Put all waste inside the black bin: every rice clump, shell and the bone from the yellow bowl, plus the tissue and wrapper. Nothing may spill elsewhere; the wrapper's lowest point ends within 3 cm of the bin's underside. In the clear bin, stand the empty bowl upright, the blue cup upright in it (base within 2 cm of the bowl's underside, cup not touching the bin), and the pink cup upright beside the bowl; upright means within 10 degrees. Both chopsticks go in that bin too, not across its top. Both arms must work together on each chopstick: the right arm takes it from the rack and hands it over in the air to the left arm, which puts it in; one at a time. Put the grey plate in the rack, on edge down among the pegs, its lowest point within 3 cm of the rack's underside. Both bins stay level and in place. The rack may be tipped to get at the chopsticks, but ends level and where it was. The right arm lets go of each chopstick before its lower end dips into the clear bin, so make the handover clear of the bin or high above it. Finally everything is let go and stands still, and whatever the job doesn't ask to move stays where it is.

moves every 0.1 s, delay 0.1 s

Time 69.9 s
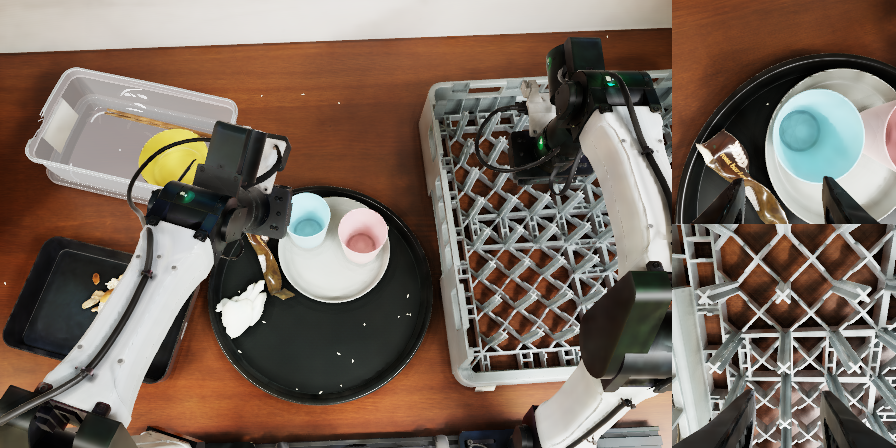C568 R568687341502599513600497502033 L472684332520590539596489475038

L499529500497500501500
L499557499493499502500
L502564505493499502500
L505559514495499502500
L506536516499499501500
L505520512500500500500
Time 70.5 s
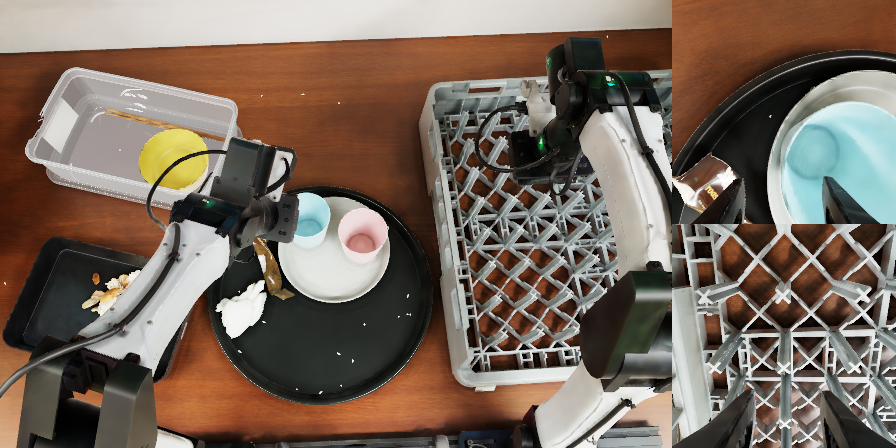C568 R568687341502599513600497502033 L473700337520589540596489476038

L503513505
L501512502
L500513499496500501500
L500513499496500501500
L500512499497500501500
L500512499497500501500
